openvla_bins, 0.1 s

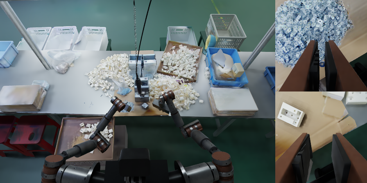R 206 155 1384, 15 36 92, 86 41 -30, 21. L -105 139 1410, 21 28 94, 85 41 -31, 6. Camera 1311, -2 -56 -83

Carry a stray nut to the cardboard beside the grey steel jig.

128 128 128 128 128 128 68 147 131 129 129 127 127 7
